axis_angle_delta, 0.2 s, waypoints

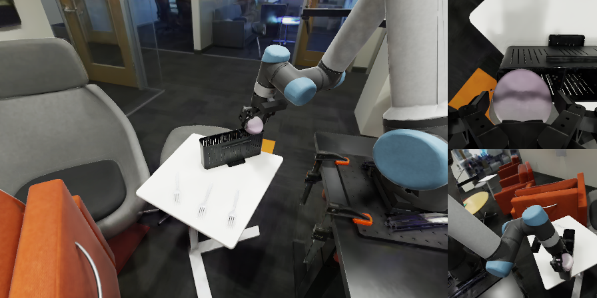R 423 -295 136, 14 -20 -97, 81 58 0, 85. Camera 411 476 593, 13 -78 -61, -98 -18 2

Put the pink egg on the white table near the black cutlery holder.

position: 0.1 -0.1 -0.1; gripper: 4.5
